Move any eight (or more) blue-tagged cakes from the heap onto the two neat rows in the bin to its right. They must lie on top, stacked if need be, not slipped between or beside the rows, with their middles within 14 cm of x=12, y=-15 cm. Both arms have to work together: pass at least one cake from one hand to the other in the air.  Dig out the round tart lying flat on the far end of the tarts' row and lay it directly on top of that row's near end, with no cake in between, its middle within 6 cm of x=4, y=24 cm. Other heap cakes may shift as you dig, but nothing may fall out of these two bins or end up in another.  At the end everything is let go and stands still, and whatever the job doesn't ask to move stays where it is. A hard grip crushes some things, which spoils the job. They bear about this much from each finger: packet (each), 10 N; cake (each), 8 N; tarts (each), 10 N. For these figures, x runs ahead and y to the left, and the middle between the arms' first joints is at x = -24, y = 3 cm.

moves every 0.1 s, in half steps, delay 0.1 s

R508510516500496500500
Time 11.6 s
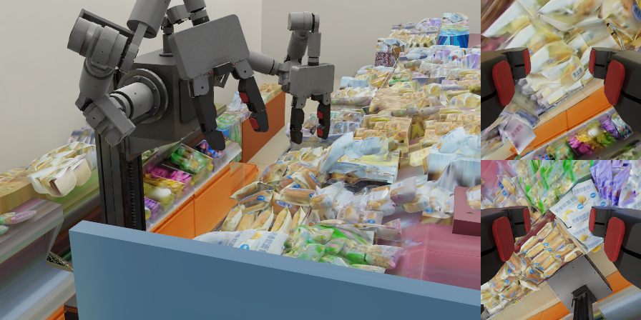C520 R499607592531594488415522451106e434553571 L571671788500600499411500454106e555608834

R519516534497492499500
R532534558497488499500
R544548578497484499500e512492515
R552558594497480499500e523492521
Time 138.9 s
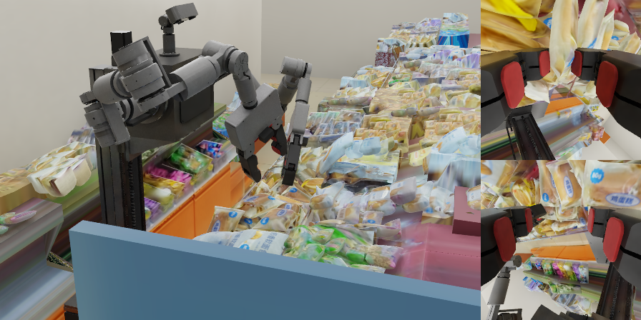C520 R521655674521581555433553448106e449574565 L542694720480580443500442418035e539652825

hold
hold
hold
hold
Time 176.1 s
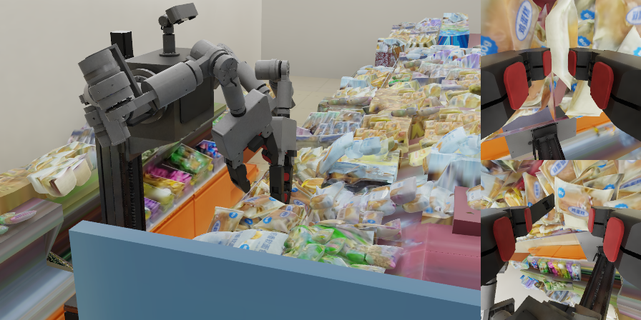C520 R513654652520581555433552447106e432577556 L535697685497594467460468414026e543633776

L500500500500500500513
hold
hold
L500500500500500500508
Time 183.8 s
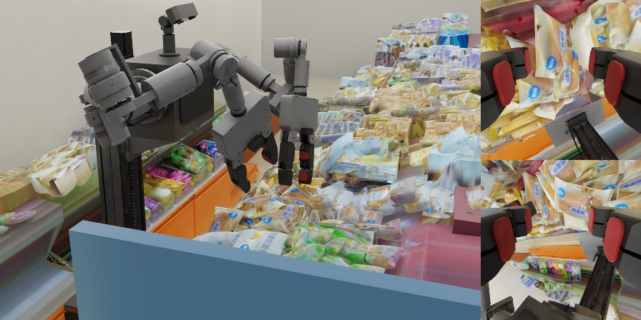C520 R513654652520581555433552447106e432577556 L548683702495596471435474428106e550622785

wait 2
L500502500
L500504500
L500504500
L500506500
L499506498
L499504498
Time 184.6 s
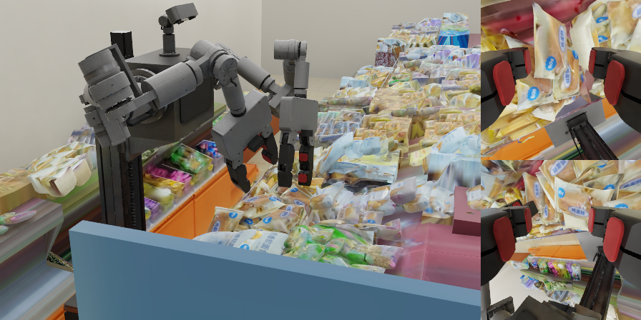C520 R513654652520581555433552447106e432577556 L548684702495596471435474428106e550623785

L500504500
L500504500
L499504498
L499504498
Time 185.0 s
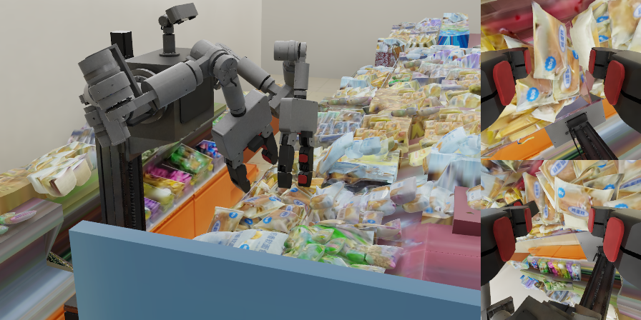C520 R513654652520581555433552447106e432577556 L548685701495596471435474428106e550623785

L497504499
L498504501
L499502498
L497502497
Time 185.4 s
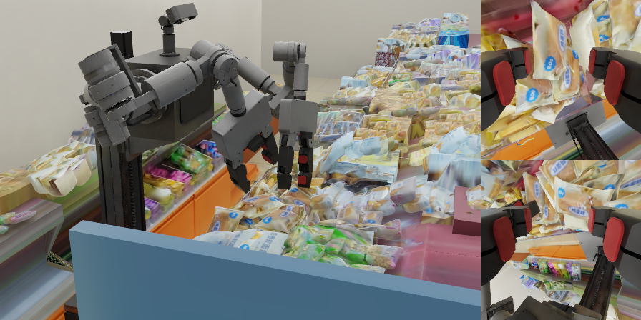C520 R513654652520581555433552447106e432577556 L548685701495595471435474428106e550624785

L497502497
L499502496
L497502497
L497502497
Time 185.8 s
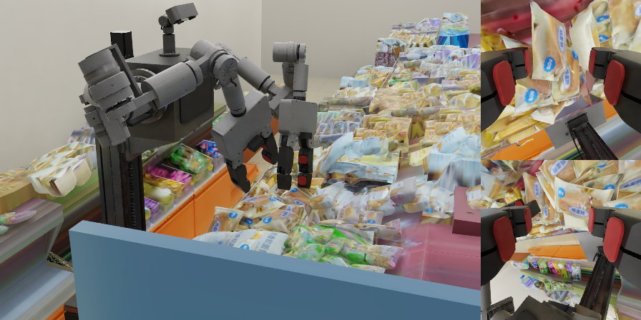C520 R513654652520581555433552447106e432577556 L548686701495596471435475428106e550624785

L497502497
L497502497
L497502497
L497502497
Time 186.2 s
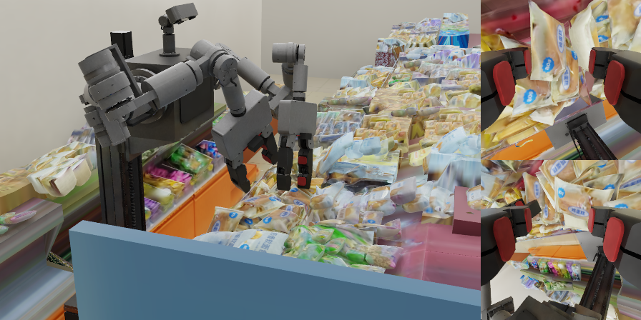C520 R513654652520581555433552447106e432577556 L547686700495596471435475428106e549624784

L496502495
L497500497
L497500497
L497502497
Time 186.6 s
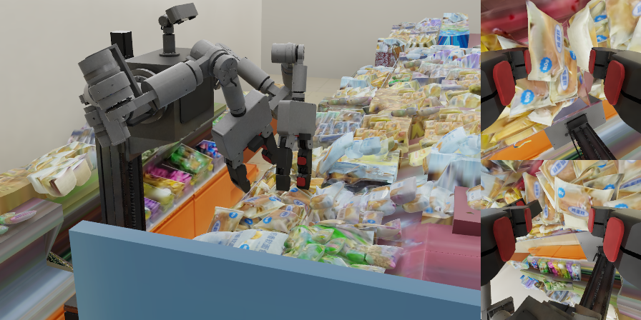C520 R513654652520581555433552447106e432577556 L547686699495595471435475428106e549624784

L497502497
L497502497
L497502497
L497502497
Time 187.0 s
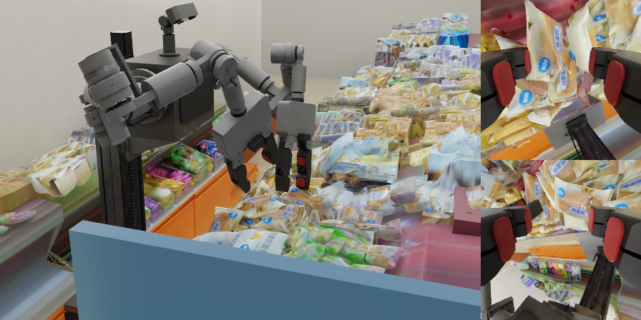C520 R513654652520581555433552447106e432577556 L546687699495596471435475428106e549624783

L497502497
L500500500
L500500500
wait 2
L497500499
L497500497
L497498497
L497498497
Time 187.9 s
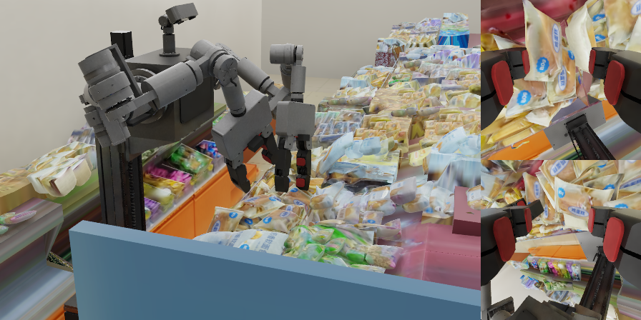C520 R513654652520581555433552447106e432577556 L546687698495596471435475428106e549624783

L496498495
L496498495500500500500
L497500497
L497500499
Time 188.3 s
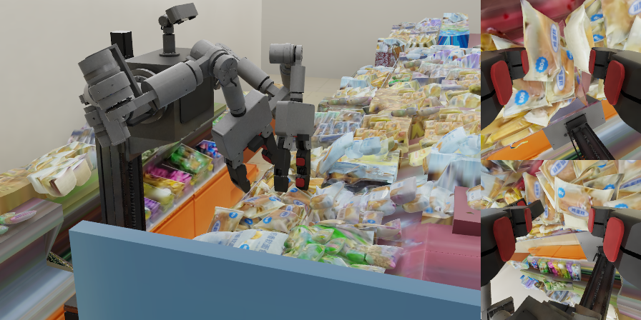C520 R513654652520581555433552447106e432577556 L545686698495596471435475428106e549624782

L497500497
L496500495
L496500495
L494500496
L496500495
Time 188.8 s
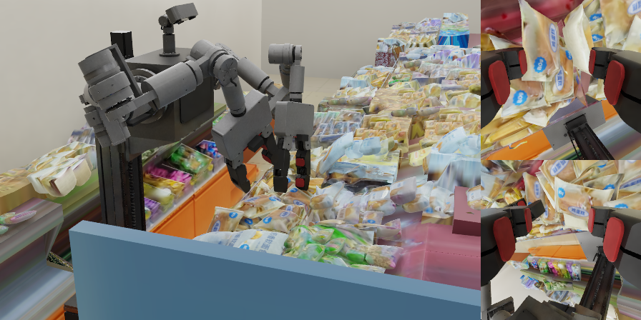C520 R513654652520581555433552447106e432577556 L544686697495596471435475429106e548624782

L497500497
L497500497
L496500495
L494500496
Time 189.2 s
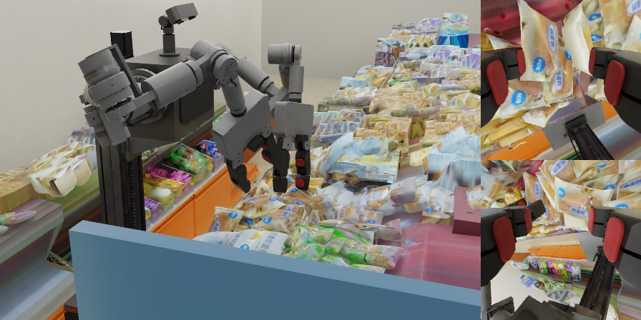C520 R513654652520581555433552447106e432577556 L544687697496596471435475429106e548624781

L494500496
L496500495
L500500500
L500500500
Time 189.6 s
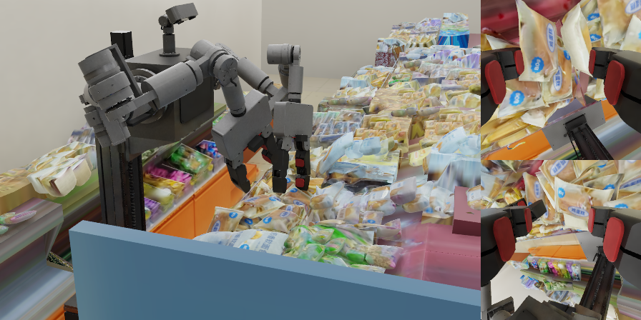C520 R513654652520581555433552447106e432577556 L544686696496596471435475429106e548624781

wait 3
L497498499
L497496497
L497496497
L497496497
L497496499500500500500
L497496499
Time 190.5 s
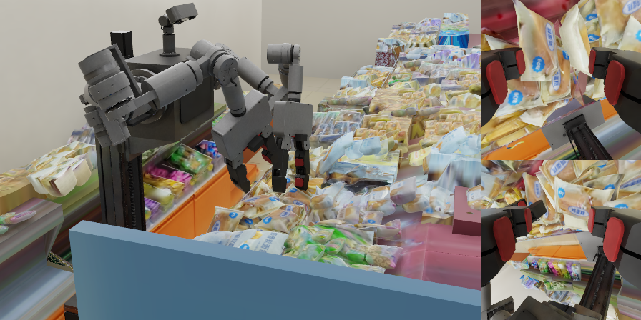C520 R513654652520581555433552447106e432577556 L543686696495596471435475429106e548623780

L500500500
L500500500
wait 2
L499500498
L497498497
L497498497
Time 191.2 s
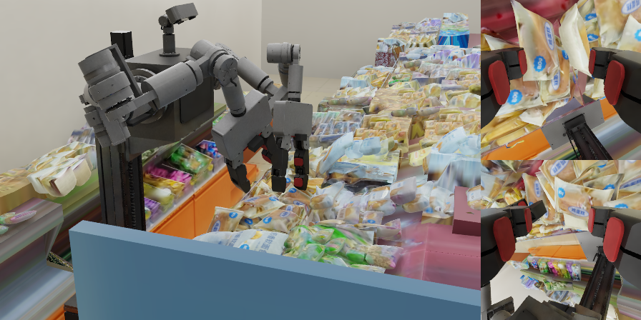C520 R513654652520581555433552447106e432577556 L543685695495596471435475429106e548623780

L496498495
L498498494
L499498496
L497500497
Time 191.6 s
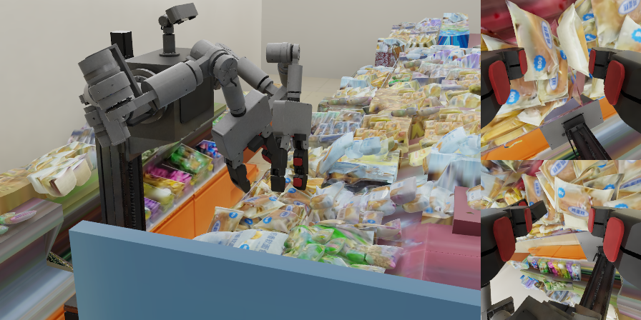C520 R513654652520581555433552447106e432577556 L542685694495596471435475429106e548623779

L497500497
L499498496
L498498494
L496498495
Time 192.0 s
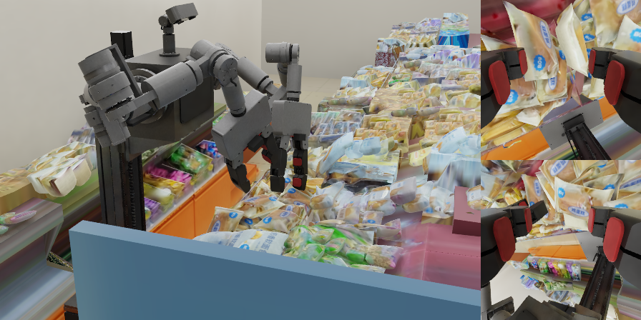C520 R513654652520581555433552447106e432577556 L542685694495596471435475429106e547622779

L499498496
L499498496
L499498496
L496498495
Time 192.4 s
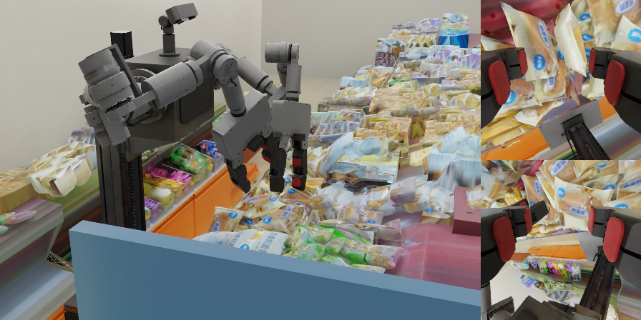C520 R513654652520581555433552447106e432577556 L541685693495596471435475429106e547622778

L496498495
L499498496
L499500496
L497500497
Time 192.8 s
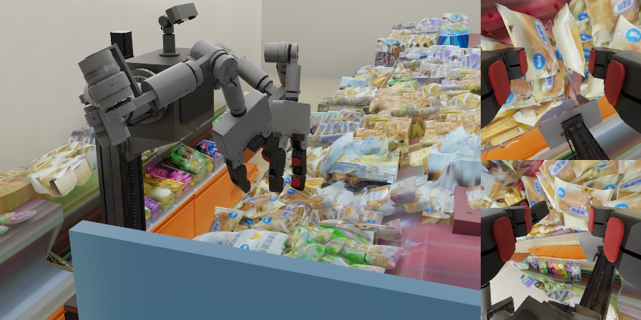C520 R513654652520581555433552447106e432577556 L540684692495596471435475429106e547622777

L496498495
L498498494
L499498496
L499498496
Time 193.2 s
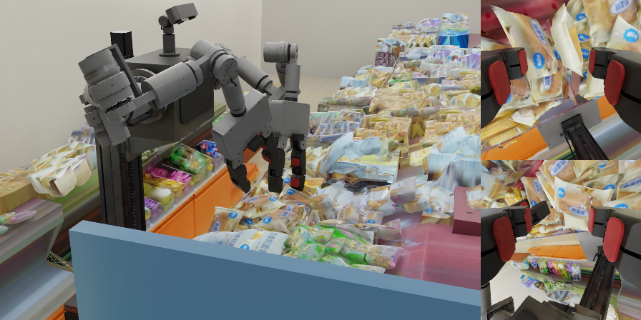C520 R513654652520581555433552447106e432577556 L540684692495596471435475429106e547622776

L497498497
hold
hold
hold
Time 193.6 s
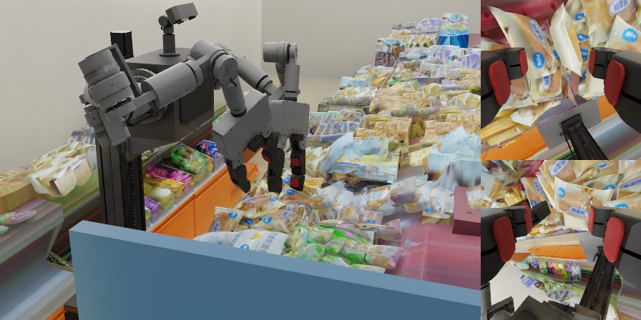C520 R513654652520581555433552447106e432577556 L539684691495596471435475429106e546621776

hold
L503498503
L507496506
L507490508
L505484507
L505464507
L505450509
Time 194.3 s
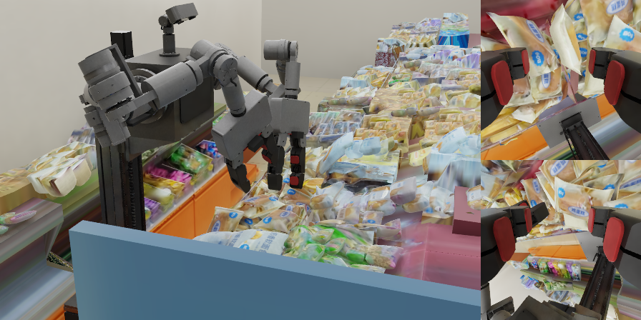C520 R513654652520581555433552447106e432577556 L540680693495596471434475429106e547619777

L509458524499492503500
L509472541496484508500
L512490572494468517500
L515502597490456525500
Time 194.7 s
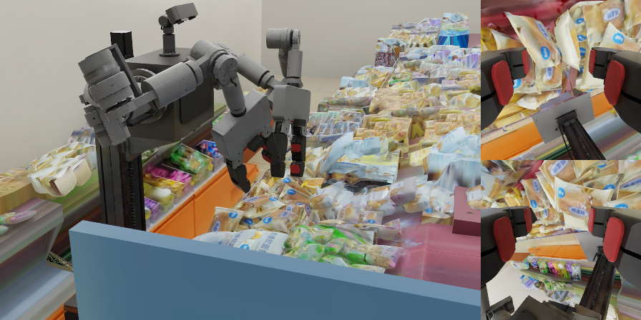C520 R513654652520581555433552447106e432577556 L542673701492594467447468422106e549620784

L517506609488452526500
L518506611489452528500
L513510587491458522500
L508516561494466517500e490538589
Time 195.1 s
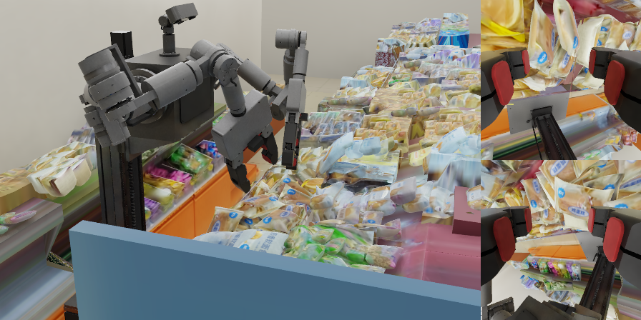C520 R513654652520581555433552447106e432577556 L546674723489589456484455412106e551633804

L502528529495482510500e489530562
L502542510500496504500
L497544492
L496544484
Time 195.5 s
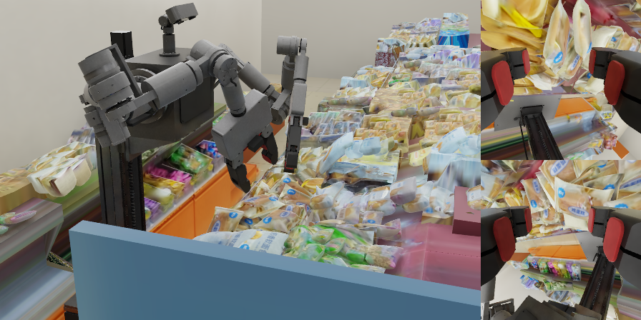C520 R513654652520581555433552447106e432577556 L546681726488588454493453412106e548640814

L496540484
L497536486e498504529
L499522492e503494526
L500506500
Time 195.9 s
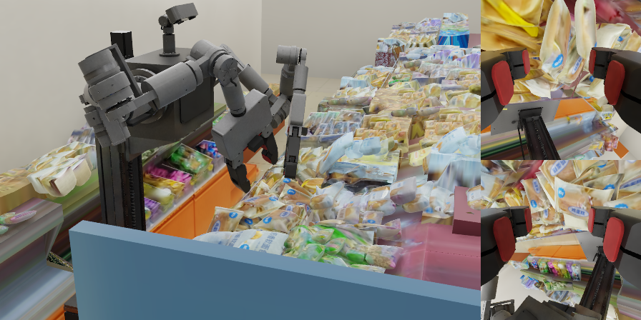C520 R513654652520581555433552447106e432577556 L545688723487588454493453412106e546643816

hold
hold
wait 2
L500502500500500500476
L500504500500500500476
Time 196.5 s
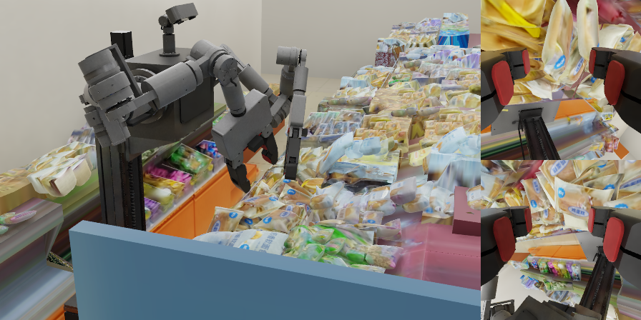C520 R513654652520581555433552447106e432577556 L545688723487587453493452412092e547642817

L500504500
L499504498500500500507
L499506498
L500506500
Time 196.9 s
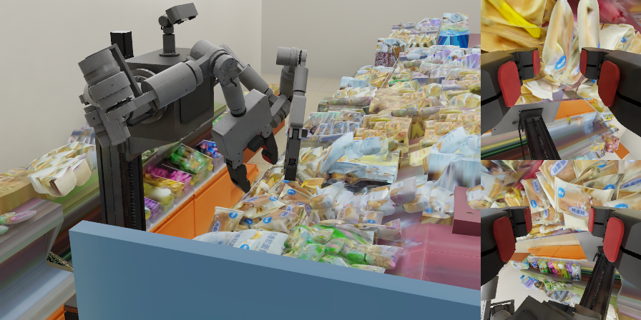C520 R513654652520581555433552447106e432577556 L545689723487588453493452412076e546643818

L500504500500500500507
Le505492513
L499502498500500500492e505490513
L499504498500500500495
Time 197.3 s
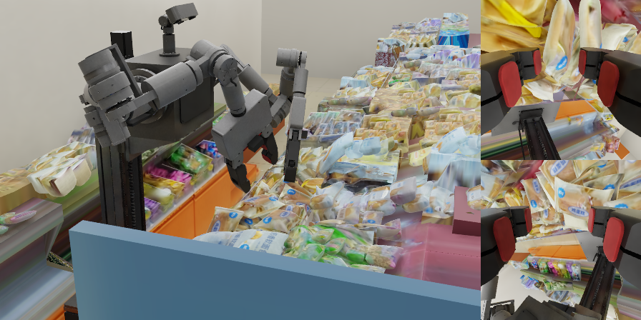C520 R513654652520581555433552447106e432577556 L544690723487588454493453412056e547642819

L499504498500500500517
L499504498
L499506498500500500505
L501504497500500500507
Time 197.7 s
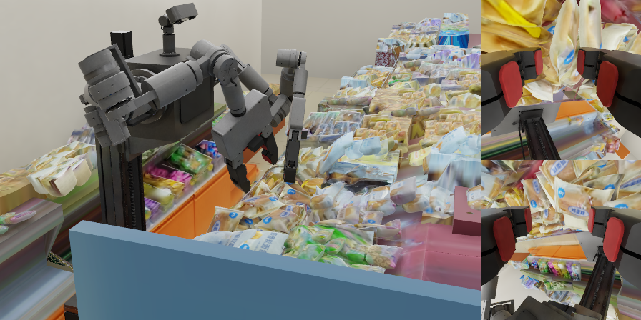C520 R513654652520581555433552447106e432577556 L544691722487588454493452412076e547642820

L501504497
hold
L499502498500500500509e504494511
L499504496e504492511
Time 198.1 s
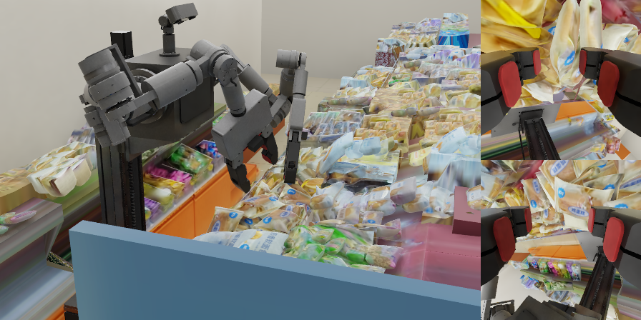C520 R513654652520581555433552447106e432577556 L544691721487587453493452413073e547642820

L499504496
L499504498500500500507
L501504497
L500504496
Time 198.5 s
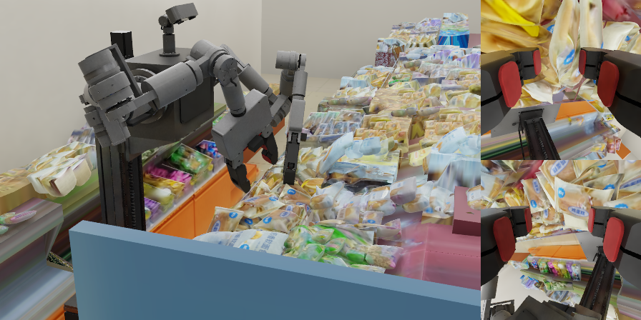C520 R513654652520581555433552447106e432577556 L544692721487588454492452412070e547642821

L499504496500500500505
L499502498500500500506
L502502499
L499504498
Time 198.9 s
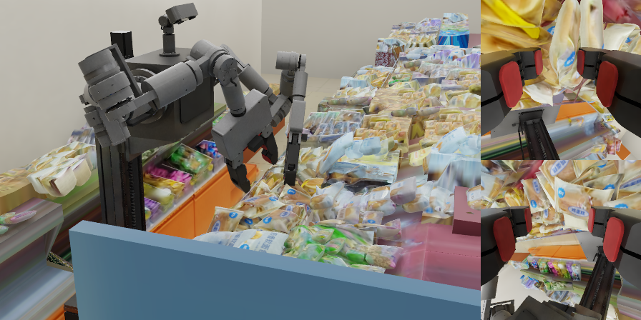C520 R513654652520581555433552447106e432577556 L544693721487588454493453412063e547642821

L499504496500500500509
L499504496e503494509
L499502496e504492511
L501502497500498500505
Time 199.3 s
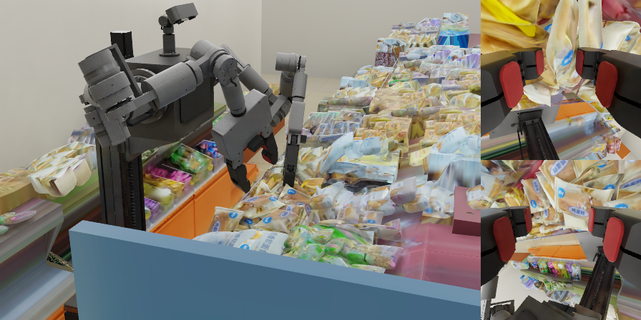C520 R513654652520581555433552447106e432577556 L543694720486588454492452412070e547642821

L501504497500498500507
hold
L499504498
L499504498500500500508
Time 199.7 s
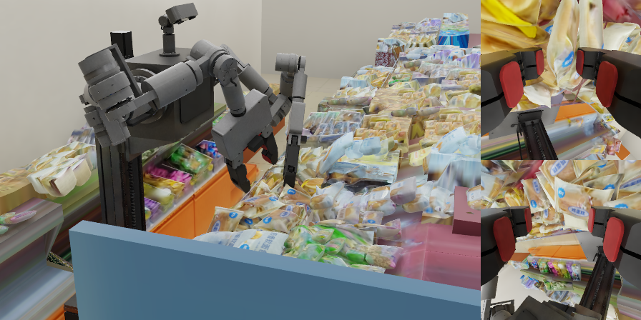C520 R513654652520581555433552447106e432577556 L544694720487588454493452412077e547642821

L499504498
L500504496
L500504496500500500510e503492508
L499502496e503492509
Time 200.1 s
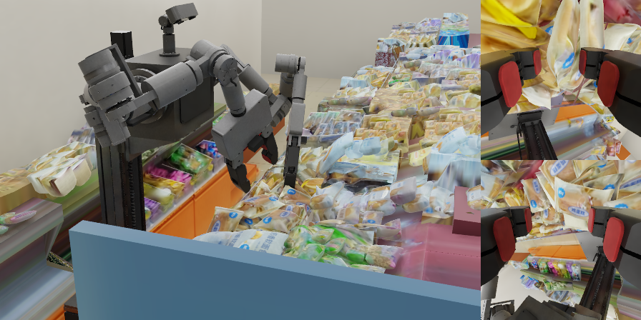C520 R513654652520581555433552447106e432577556 L543695718487587453493452413072e547642821

L499504498
L500502500500500500470
L500500500500500500463
L500502500500500500506
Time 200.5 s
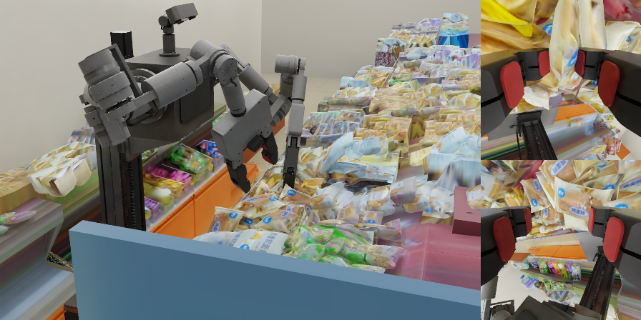C520 R513654652520581555433552447106e432577556 L543695718487587453493452413038e547641822

hold
hold
L500500500500500500509
hold
